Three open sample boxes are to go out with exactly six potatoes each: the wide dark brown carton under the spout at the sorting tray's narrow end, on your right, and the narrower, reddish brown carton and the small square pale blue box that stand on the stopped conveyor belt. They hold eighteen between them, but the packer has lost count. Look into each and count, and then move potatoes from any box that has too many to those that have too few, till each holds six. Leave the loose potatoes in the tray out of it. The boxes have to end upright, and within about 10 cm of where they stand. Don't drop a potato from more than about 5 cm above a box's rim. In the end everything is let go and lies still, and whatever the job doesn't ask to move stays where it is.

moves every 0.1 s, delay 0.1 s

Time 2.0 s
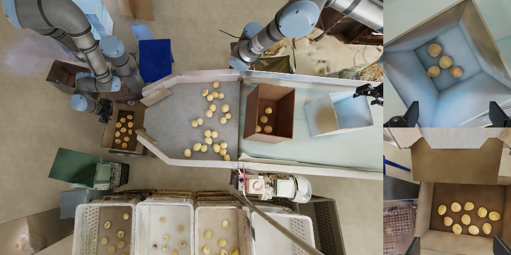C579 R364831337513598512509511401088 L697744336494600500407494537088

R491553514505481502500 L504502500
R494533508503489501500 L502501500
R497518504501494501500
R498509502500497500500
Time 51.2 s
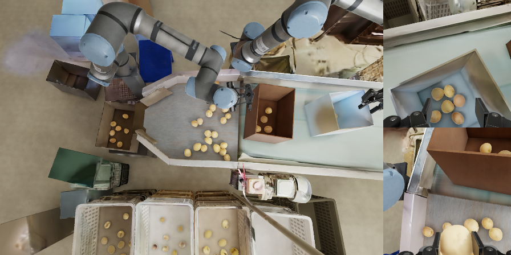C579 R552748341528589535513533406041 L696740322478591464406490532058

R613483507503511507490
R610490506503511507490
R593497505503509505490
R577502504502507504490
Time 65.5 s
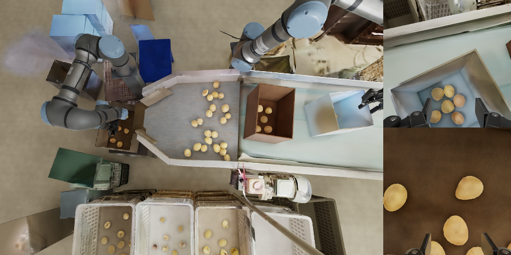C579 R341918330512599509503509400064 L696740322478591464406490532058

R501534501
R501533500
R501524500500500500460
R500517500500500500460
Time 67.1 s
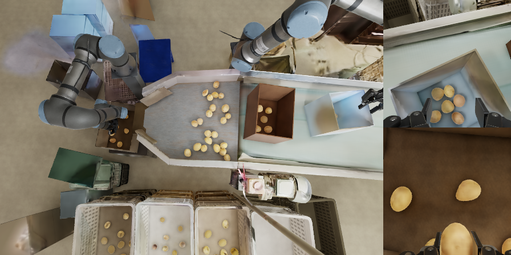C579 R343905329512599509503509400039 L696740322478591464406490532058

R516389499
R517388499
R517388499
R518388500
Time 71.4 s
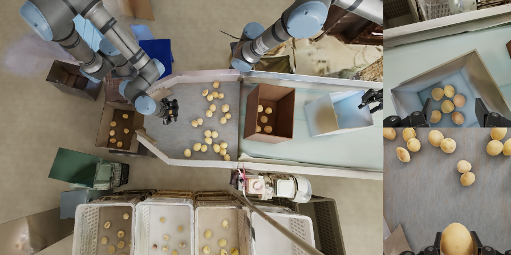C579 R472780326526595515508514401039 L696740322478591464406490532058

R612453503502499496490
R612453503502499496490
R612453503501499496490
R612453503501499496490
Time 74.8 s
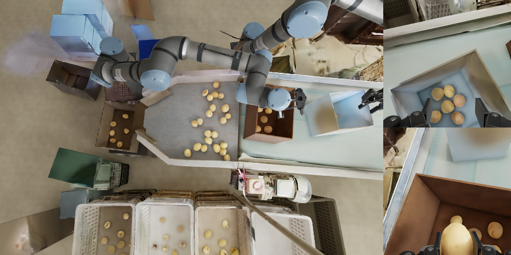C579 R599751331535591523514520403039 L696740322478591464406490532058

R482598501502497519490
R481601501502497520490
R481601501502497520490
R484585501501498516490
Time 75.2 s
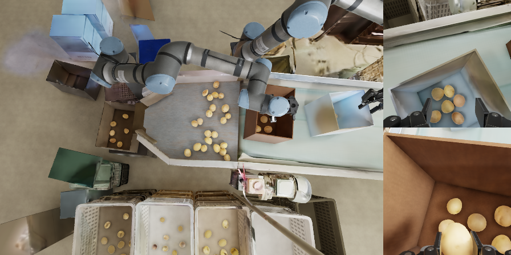C579 R595775331520595525512523404039 L696740322478591464406490532058

R486571500501498514490
R491548500500499509520
R494530500500499506520
R497516499500499503520
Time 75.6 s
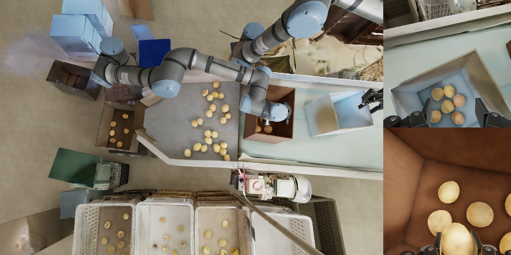C579 R592791331509596526511525404039 L696740322478591464406490532058

R498508499500500502520
R499490499499500500515
R499475499499500498500
R498447500498501495500
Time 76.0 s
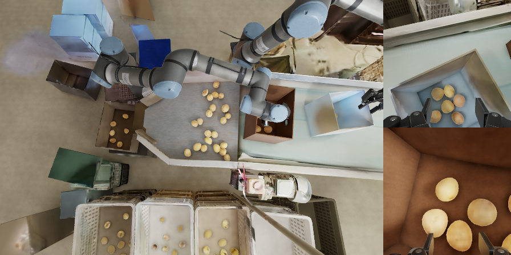C579 R592792331508596526511525404059 L696740322478591464406490532058

R498420500497501493500
R498400501496501491500
R497387501495501490500
R496383501495501490500
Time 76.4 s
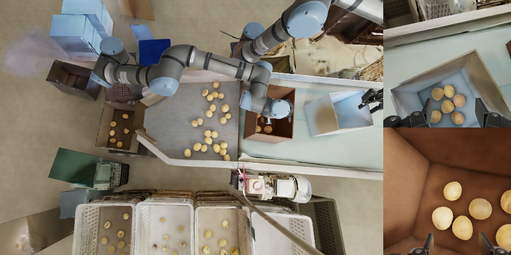C579 R592774331514596524512523403059 L696740322478591464406490532058

R496380501495501489500
R497396501496501491500
R497412501496501492500
R498439501497501495500
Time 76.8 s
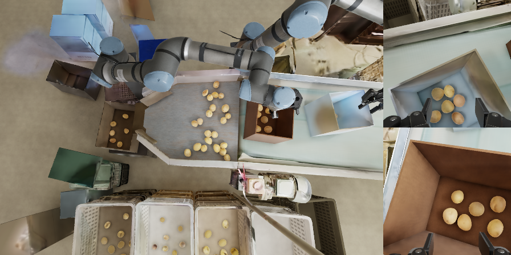C579 R591748331521595521513518403059 L696740322478591464406490532058

R498460500498501496500
R499476500
R499486500
R499491500
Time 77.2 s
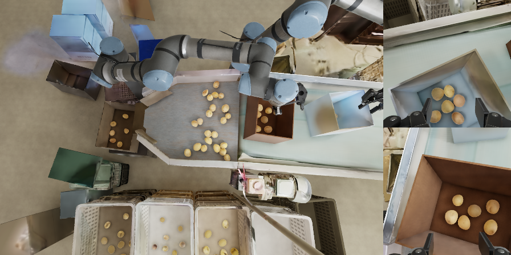C579 R591740332524595519512517402059 L696740322478591464406490532058

R499493500
R499496500
R500497500
hold
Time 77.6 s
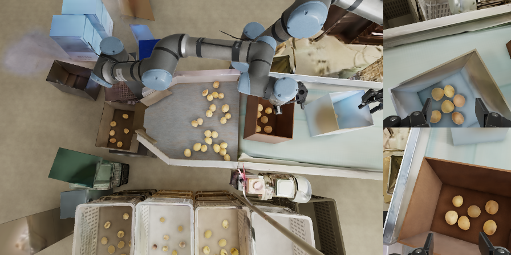C579 R591738332525595519512516402059 L696740322478591464406490532058

hold
hold
hold
R500502500
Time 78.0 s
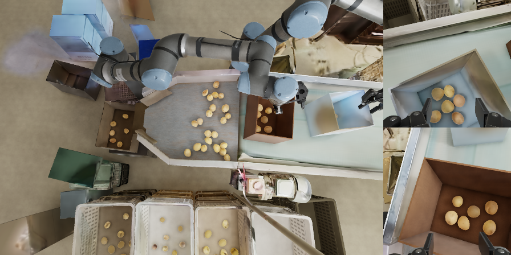C579 R591737332525595519512516402059 L696740322478591464406490532058

R500503500
R500504500
R500504500
R500503500
R500502500
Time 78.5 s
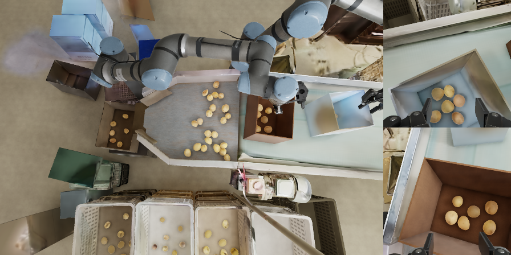C579 R591738332525595519512516402059 L696740322478591464406490532058

hold
hold
hold
hold
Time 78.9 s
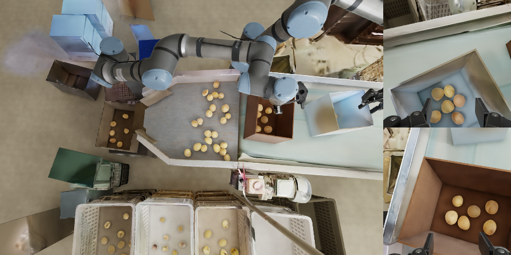C579 R591738332525595519512516402059 L696740322478591464406490532058

hold
hold
hold
hold
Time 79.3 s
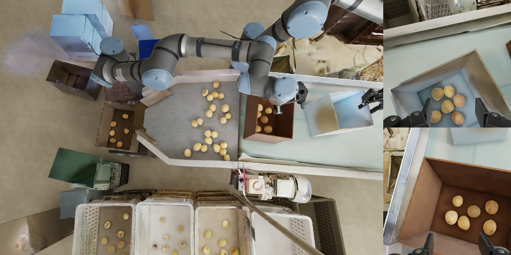C579 R591738332525595519512516402059 L696740322478591464406490532058

hold
hold
hold
hold
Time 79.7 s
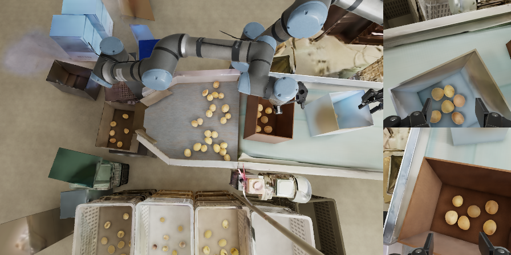C579 R591738332525595519512516402059 L696740322478591464406490532058

hold
hold
hold
hold
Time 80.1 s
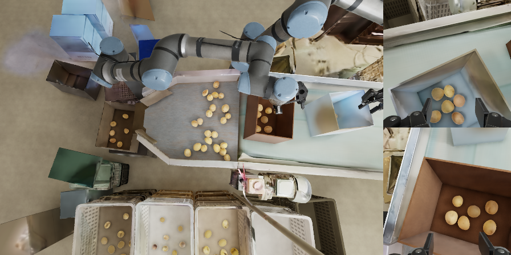C579 R591738332525595519512516402059 L696740322478591464406490532058

done
